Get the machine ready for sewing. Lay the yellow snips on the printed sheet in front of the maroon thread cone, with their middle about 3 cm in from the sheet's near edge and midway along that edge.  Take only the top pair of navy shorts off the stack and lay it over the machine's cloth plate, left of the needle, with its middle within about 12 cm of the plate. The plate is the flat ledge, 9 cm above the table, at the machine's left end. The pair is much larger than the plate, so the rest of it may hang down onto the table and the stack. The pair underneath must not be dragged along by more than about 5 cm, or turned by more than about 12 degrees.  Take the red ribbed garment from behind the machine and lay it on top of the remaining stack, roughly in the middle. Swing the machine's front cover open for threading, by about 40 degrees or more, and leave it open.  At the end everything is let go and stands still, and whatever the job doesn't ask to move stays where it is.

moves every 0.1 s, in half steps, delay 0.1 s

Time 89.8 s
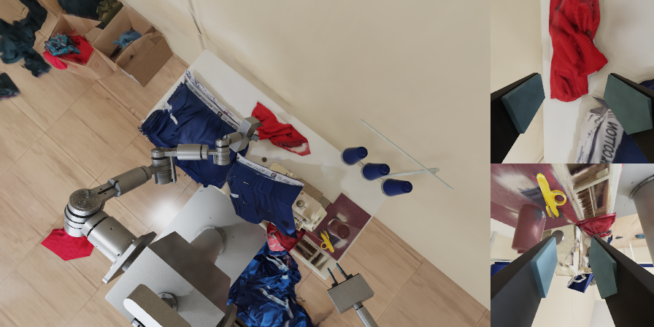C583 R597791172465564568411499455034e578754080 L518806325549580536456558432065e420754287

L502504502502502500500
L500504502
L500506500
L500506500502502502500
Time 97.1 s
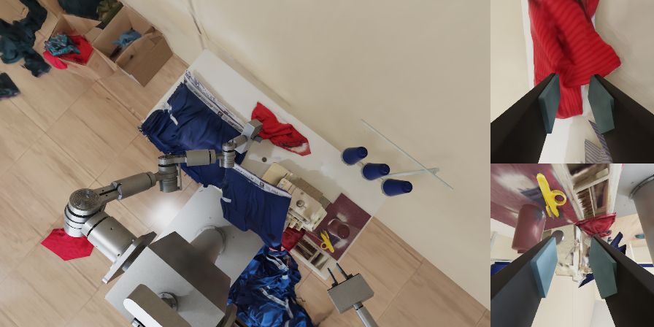C583 R597791172465564568411499455034e578754080 L522822328548578541459561433027e427755279

L500506500500500500495
L500506500500500500489
L498506500500500500489
L498506500500500500495
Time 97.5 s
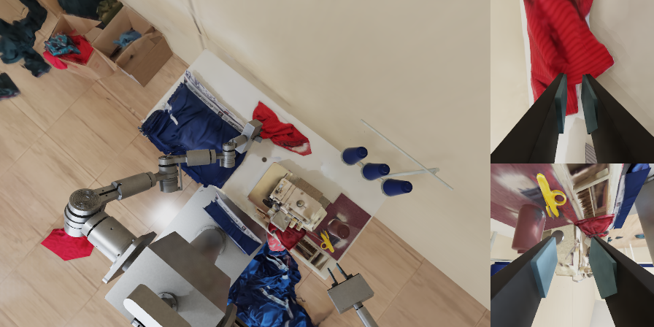C583 R597791172465564568411499455034e578754080 L522822328548578541459561433013e428754279

L498506500500500500489
L500504500500498500489
L500504500500498502490
L498502500500500502490
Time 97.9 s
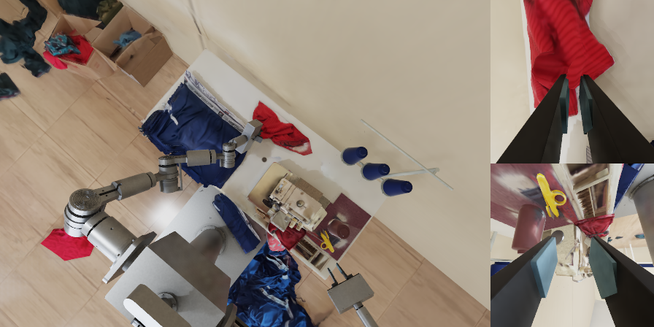C583 R597791172465564568411499455034e578754080 L523823328548577541459562433010e428754279

L498502500500500500490
hold
hold
hold
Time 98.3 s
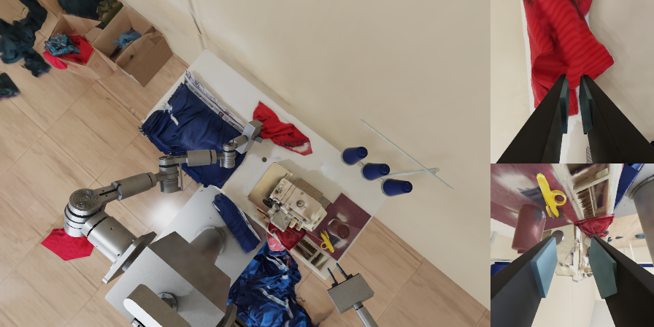C583 R597791172465564568411499455034e578754080 L523823328548577541459562433010e428754279

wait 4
L498496500
L496488500
L496480500
L496472500
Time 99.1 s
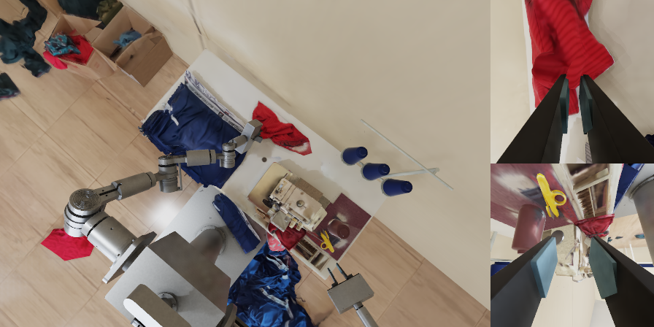C583 R597791172465564568411499455034e578754080 L522821328547578541460561432010e427755280

L498468502
L496470502
L488476501
L480484500
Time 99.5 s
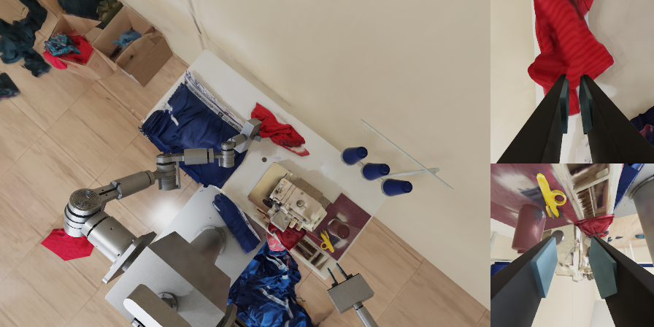C583 R597791172465564568411499455034e578754080 L521815328548578541460561432010e425755282

L474490502
L484494503
L482500503
L476500500
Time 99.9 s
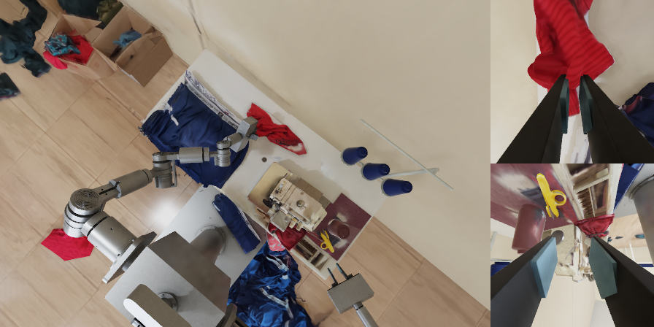C583 R597791172465564568411499455034e578754080 L516813329548578541460561432010e419758284

L470502502
L472500502
L476502502
L476502502
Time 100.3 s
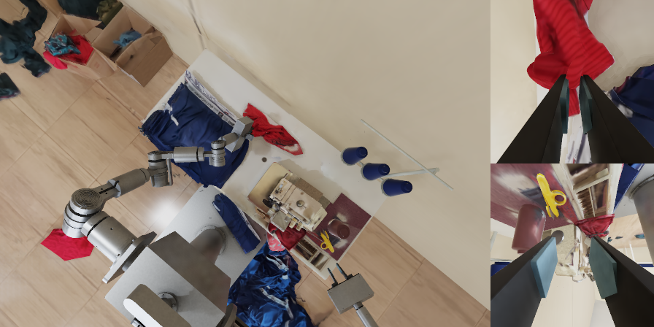C583 R597791172465564568411499455034e578754080 L511813329548578541460561432010e414761285

L474500502
L472502500
L472502502
L476502502
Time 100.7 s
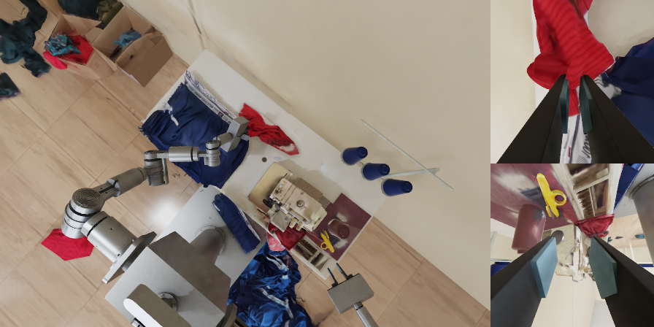C583 R597791172465564568411499455034e578754080 L506813329548578541460561432010e409763286

L476500502
L474500500
L472502502
L470502502
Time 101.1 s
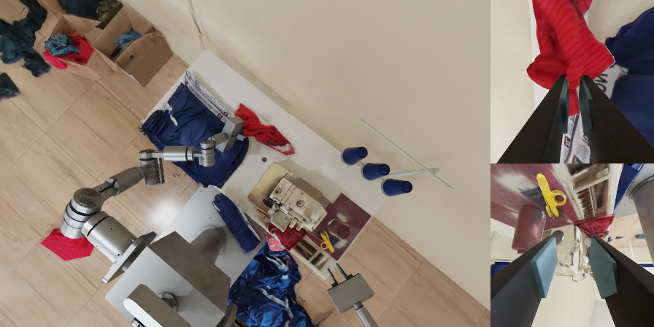C583 R597791172465564568411499455034e578754080 L500813329548578541459561432010e404765287

L476502502
L476502502
L474500500
L472500502
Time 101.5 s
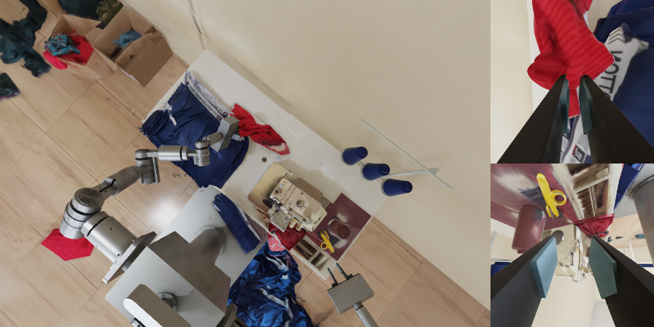C583 R597791172465564568411499455034e578754080 L495813329548578541459561432010e399767288

L472500502
L476502502
L476502502
L472500502
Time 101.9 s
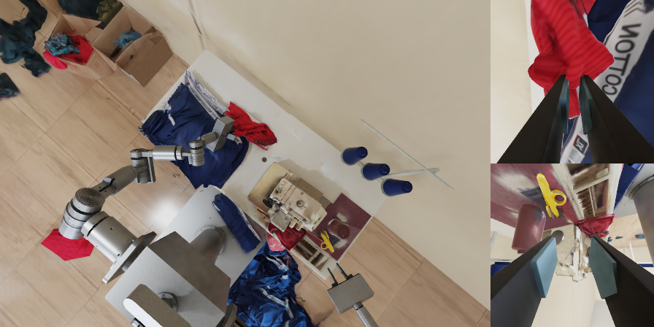C583 R597791172465564568411499455034e578754080 L490813330548578541459561432010e393768288

L470500502
L472502502
L476502500
L476502500
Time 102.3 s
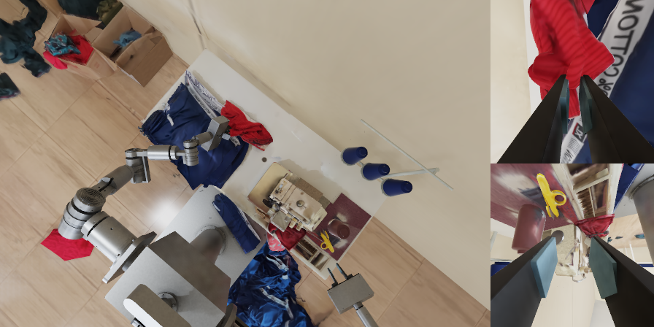C583 R597791172465564568411499455034e578754080 L484813330548578541459561432010e388769289

L474502502
L472502502
L470500502
L476500502
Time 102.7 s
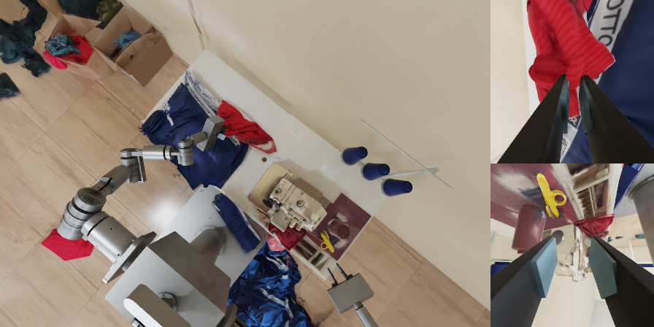C583 R597791172465564568411499455034e578754080 L478813330548578541459561432010e382769289

L476502502
L474502502
L470502502
L470500502
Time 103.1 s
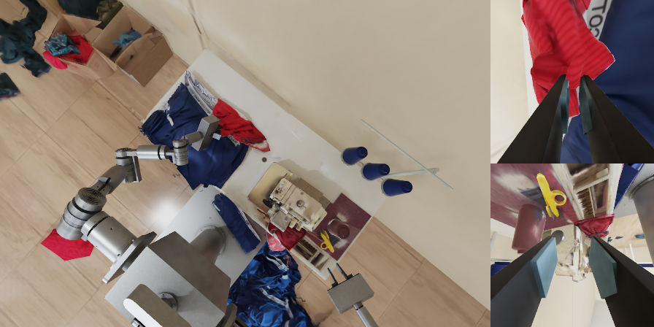C583 R597791172465564568411499455034e578754080 L473813330548578541460561432010e377769289

L476502502
L476500502
L474500500
L472502502
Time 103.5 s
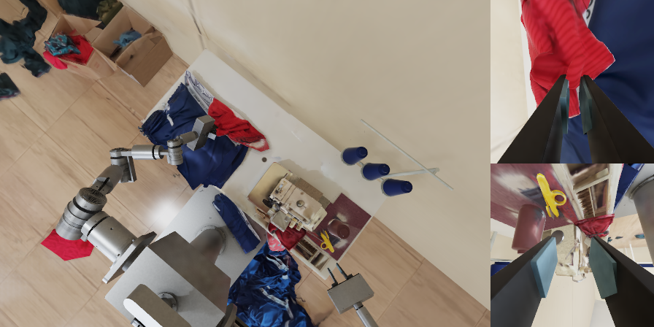C583 R597791172465564568411499455034e578754080 L467813330548578541459561432010e372769289

L470502502
L476500502
L476502500
L474502500
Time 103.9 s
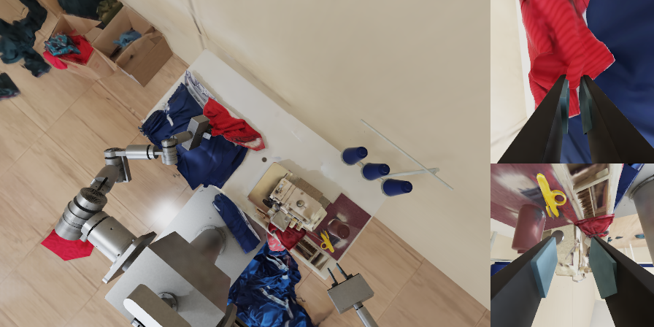C583 R597791172465564568411499455034e578754080 L461813331547578541459561432010e365769289

L470502502
L470500502
L476500502
L476502502
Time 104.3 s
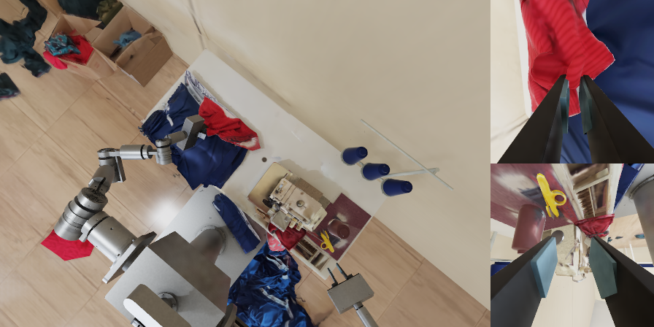C583 R597791172465564568411499455034e578754080 L455813331547578541459561432010e360768289

L474502502
L472502502
L470500500
L474502500
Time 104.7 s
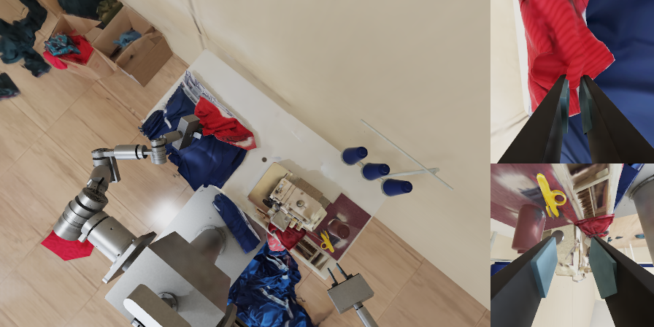C583 R597791172465564568411499455034e578754080 L450813331547578541459561432010e355766288

L476502502
L474500502
L472500502
L470502502
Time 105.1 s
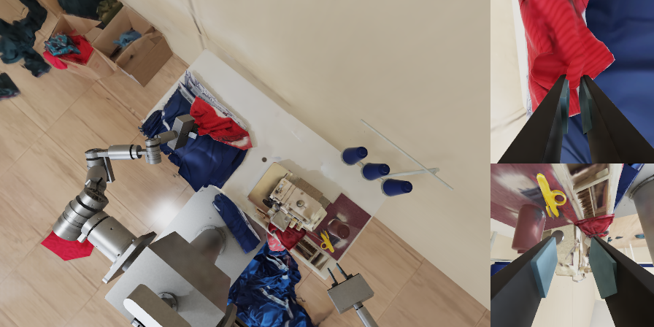C583 R597791172465564568411499455034e578754080 L445813331547578541459561432010e349765288

L474502502
L476502502e473478506
L474500500e469476506
L470500502
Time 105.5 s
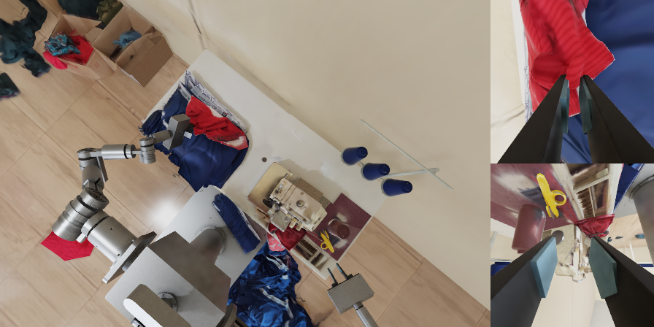C583 R597791172465564568411499455034e578754080 L440813332547578541459561432010e344761288

L470502502
L476502502
L476502500
L476502500
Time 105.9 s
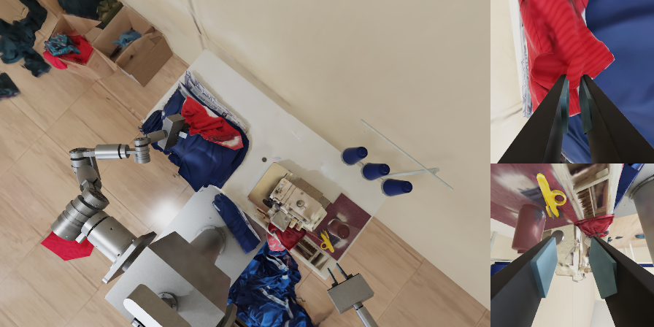C583 R597791172465564568411499455034e578754080 L433813332547578541459561432009e337758287

L476502500
L478502502e478476504
L480502502e479474506
L480502500
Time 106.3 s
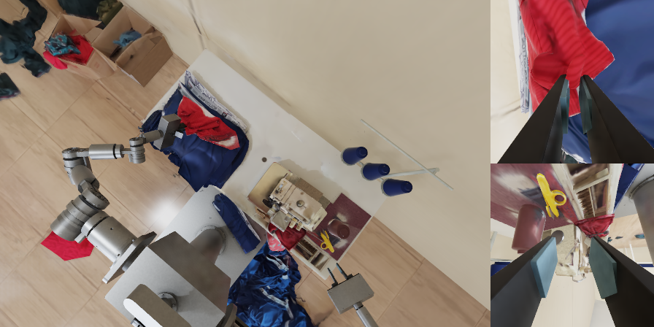C583 R597791172465564568411499455034e578754080 L430813332547578541459561432009e333755287

L486502499
L490504501
L490504501
L488506501
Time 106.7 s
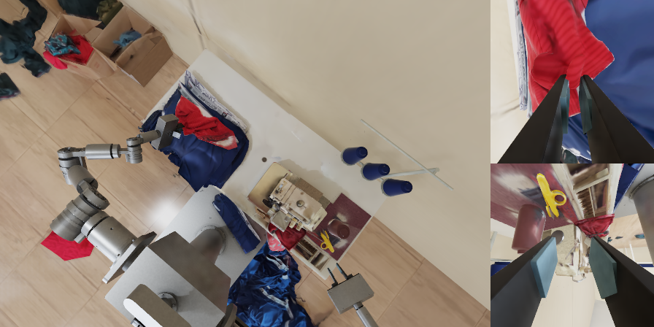C583 R597791172465564568411499455034e578754080 L427813332547578541459561432009e331752287

L488506501
L490504501e492484505
L492504499e491482507
L492504501
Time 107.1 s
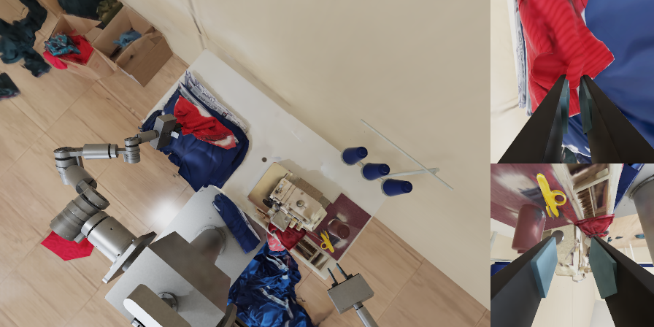C583 R597791172465564568411499455034e578754080 L425813332547578541460561432009e329750287

L492504499
L494504500
L494504500
L494504502
